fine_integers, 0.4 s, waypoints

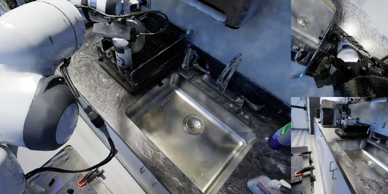R 635 323 225, 11 7 -99, -52 86 0, 75. Camera 227 -191 798, 40 36 -84, 68 -74 1
63455,32310,22508,-8101,29054,496,7522

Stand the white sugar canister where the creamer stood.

62877,32213,34819,-8119,28994,493,3606
